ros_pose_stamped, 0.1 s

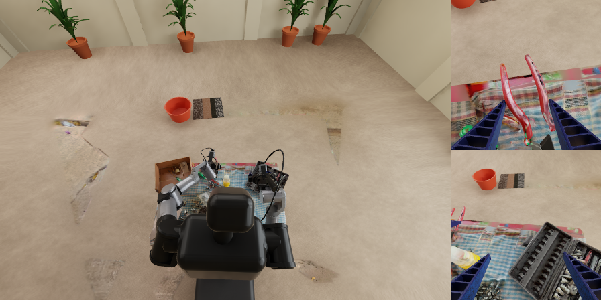R 442 -218 247, 81 13 -57, 16 -99 0, 103. L 580 89 87, 63 -8 -77, -9 -100 3, 64. Camera -99 -11 1308, 56 1 -83, 2 -100 0
right_pose: {position: {x: 0.4421, y: -0.2176, z: 0.2466}, orientation: {x: -0.882, y: -0.068, z: -0.465, w: 0.038}}
right_gripper: {position: 0.1034}
left_pose: {position: {x: 0.5800, y: 0.0888, z: 0.0874}, orientation: {x: 0.941, y: -0.040, z: 0.336, w: 0.029}}
left_gripper: {position: 0.0639}

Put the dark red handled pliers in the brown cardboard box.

left_pose: {position: {x: 0.5692, y: 0.1312, z: 0.1139}, orientation: {x: 0.942, y: 0.017, z: 0.336, w: 0.005}}
left_gripper: {position: 0.0228}
